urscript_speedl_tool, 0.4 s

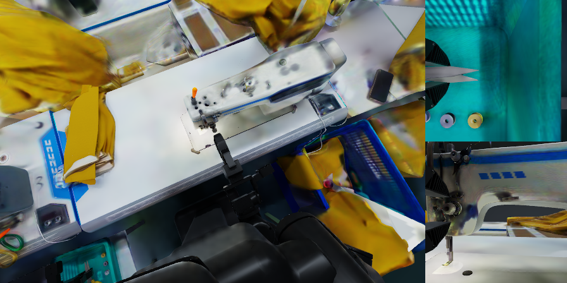R 17 579 135, -40 0 92, 0 100 0, 33. L -620 959 -465, -1 100 0, 94 1 35, 20. Camera 699, 0 98 21, 100 0 0

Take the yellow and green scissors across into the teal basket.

speedl(in_tool([-0.001, 0.000, 0.017, 0.00, 0.00, 0.00]), a=5) # right
rq_move(169) # right
speedl(in_tool([-0.001, -0.001, 0.013, 0.00, 0.00, 0.00]), a=5) # left
rq_move(255) # left
